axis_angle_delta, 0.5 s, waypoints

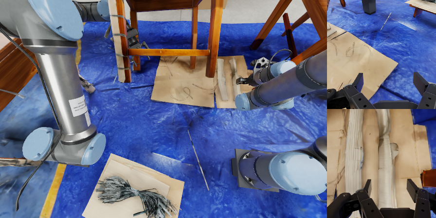R 492 -462 104, 41 -1 -91, 0 -100 1, 66. L 533 172 196, -63 -52 -58, -64 77 0, 87. Camera -12 -47 812, 37 9 -92, 11 -99 -5

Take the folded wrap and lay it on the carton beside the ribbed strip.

right position: -1.1 0.0 6.2; rotation: -0.03 -0.30 0.95 0.8; gripper: 6.6
left position: 0.1 0.1 0.1; rotation: -0.58 0.81 0.06 0.4; gripper: 8.7
